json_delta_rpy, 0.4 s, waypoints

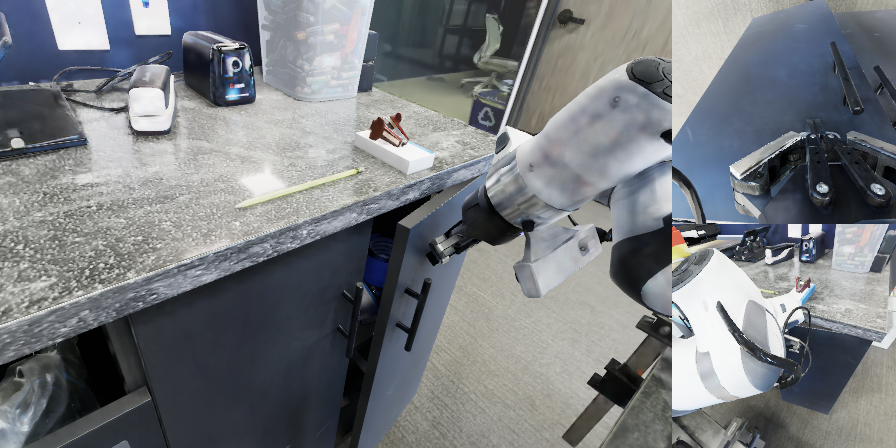R 612 -68 261, 48 -4 -87, -1 100 -6, 0. Camera 353 344 612, 64 -52 -56, -58 -81 9

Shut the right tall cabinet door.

{"arm": {"position": {"x": 38.6, "y": -8.0, "z": -15.8}, "rotation": {"roll": -2.2, "pitch": -1.6, "yaw": 1.0}}}
